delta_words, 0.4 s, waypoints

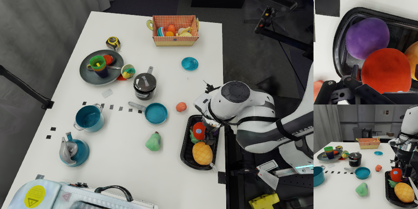R 209 749 235, 0 100 0, -5 0 -100, 88. Camera 832, 0 90 44, 100 0 0

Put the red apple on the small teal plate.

R left 8 down 4 away 2 tipaway 0 close 4
